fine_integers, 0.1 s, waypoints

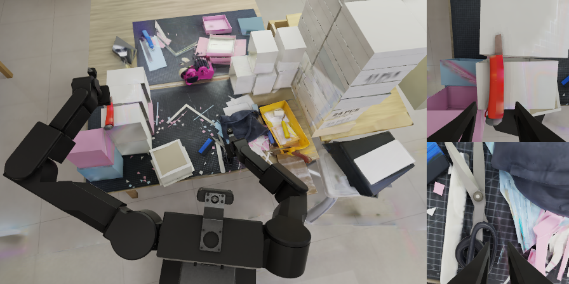R 497 -65 40, 24 13 -96, 44 -90 -1, 20. L 475 481 413, 25 8 -96, 29 -96 0, 44. Camera -84 -2 1266, 45 3 -89, 10 -99 2
49693,-6451,3992,-29645,-6859,-4134,2050,47506,48137,41331,-30399,-4426,-4117,4446

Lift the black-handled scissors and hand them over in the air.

49328,-6448,2098,-29718,-6906,-3882,2146,47505,48177,41335,-30392,-4424,-4123,4592
